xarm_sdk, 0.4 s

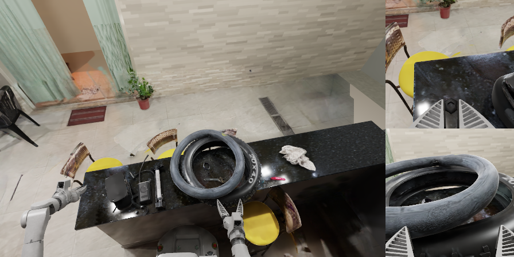R 359 -264 156, 94 -1 -35, -1 -100 0, 119. L 465 625 159, 66 2 -75, 3 -100 0, 17. Camera -57 -53 1269, 67 -1 -75, -2 -100 -1
right.set_servo_cartesian([358.6, -263.7, 155.8, -179.3, -69.2, -1.3])
right.set_gripper_position(841)
left.set_servo_cartesian([465.0, 625.3, 159.0, 180.0, -41.6, 1.6])
left.set_gripper_position(117)

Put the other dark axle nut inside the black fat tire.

left.set_servo_cartesian([467.8, 615.5, 162.7, 179.9, -42.5, 0.4])
left.set_gripper_position(0)
